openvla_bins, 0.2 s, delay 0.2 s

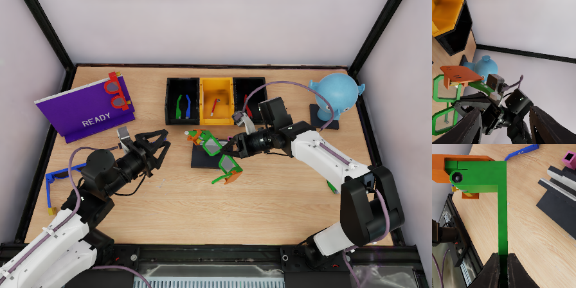R 27 18 904, -83 24 51, 50 -8 86, 7. L -133 -13 808, 67 -59 44, -2 -61 -79, 39. Camera 964, 1 -50 -87

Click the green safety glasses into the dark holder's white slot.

108 109 118 91 113 162 0 128 128 127 128 128 128 110
